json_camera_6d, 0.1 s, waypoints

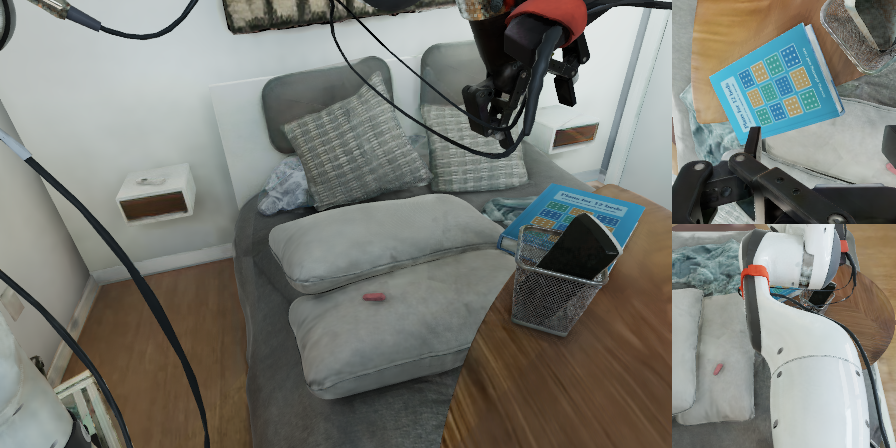R 253 -121 507, 50 63 59, -79 61 2, 87. Camera 391, -7 -85 -51
{"arm": {"position": [0.253, -0.121, 0.507], "rotation": [0.347, 0.479, -0.806, -0.793, 0.609, 0.022], "gripper": 0.087}}

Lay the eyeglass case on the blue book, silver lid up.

{"arm": {"position": [0.281, -0.082, 0.471], "rotation": [0.400, 0.509, -0.762, -0.864, 0.486, -0.129], "gripper": 0.088}}
